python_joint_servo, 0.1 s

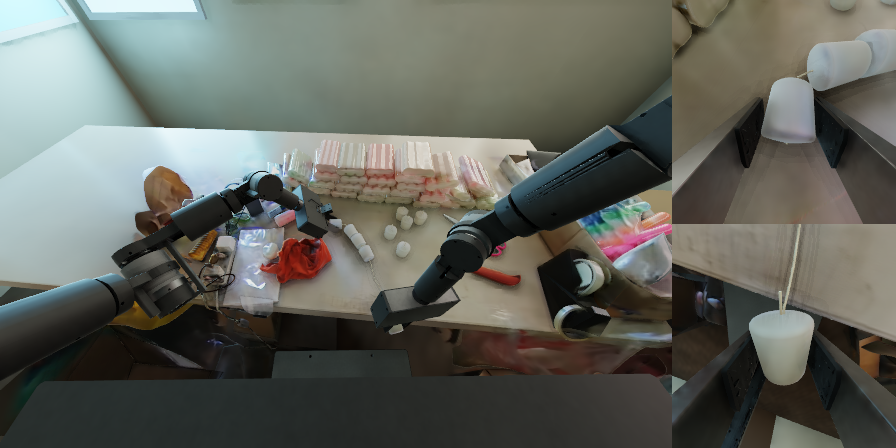R joints 20 96 112 101 -31 15 34, 281 -132 33, -10 17 -98, 19 -96 -18, 36. L joints -137 -98 145 -52 -57 56 38, 605 15 21, 14 -63 -77, -97 -22 1, 39. Torso joints 496. Base. Head 0 52. Camera 150 1 613, 61 1 -79, -1 -100 -2
right.servo_j([0.355, 1.681, 1.960, 1.771, -0.549, 0.270, 0.588])
right.gripper.move(0.036)
left.servo_j([-2.395, -1.711, 2.529, -0.911, -0.988, 0.972, 0.661])
left.gripper.move(0.039)
torso.move(0.496)
base.move(0.000, 0.000, 0.000)
head.move(0.000, 0.906)

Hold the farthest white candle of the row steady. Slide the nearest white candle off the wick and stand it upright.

right.servo_j([0.371, 1.692, 1.951, 1.813, -0.551, 0.235, 0.604])
right.gripper.move(0.032)
left.servo_j([-2.396, -1.707, 2.528, -0.912, -0.987, 0.974, 0.657])
left.gripper.move(0.035)
